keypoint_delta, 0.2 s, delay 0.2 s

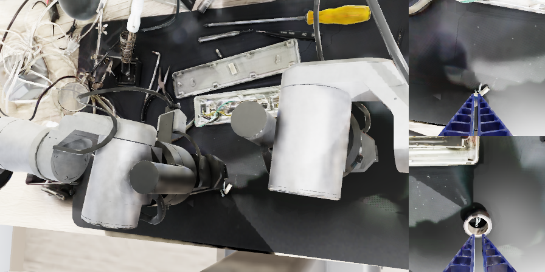R -37 645 28, 0 100 0, 100 0 4, 11. L -255 648 -3, 1 100 0, 98 -1 21, 7. Camera 696, -38 92 11, 92 38 0

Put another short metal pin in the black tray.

R500500500496500500505500500 L461496501494499499506499501
